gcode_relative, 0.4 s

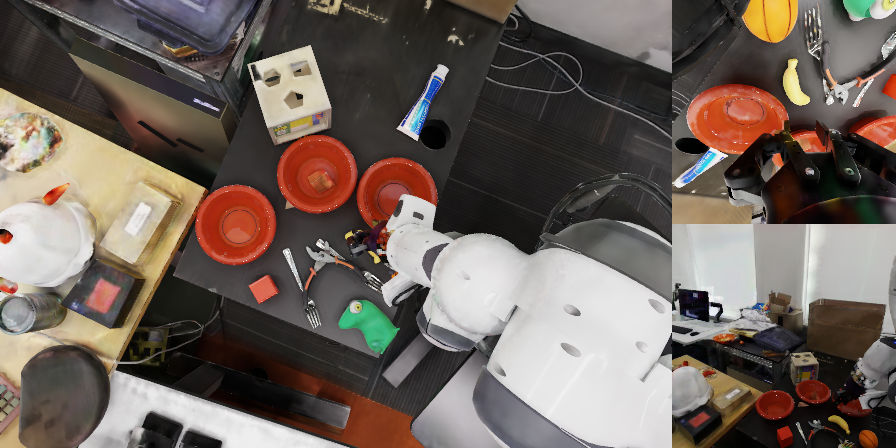R 496 55 99, 35 1 -94, 37 92 15, 44. Camera 482 174 1144, 7 -8 -99, -75 -67 1

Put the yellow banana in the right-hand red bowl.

G91 G1 X-13.8 Y4.1 Z-2.9 A-3.1 B1.1 C6.6 S44.6
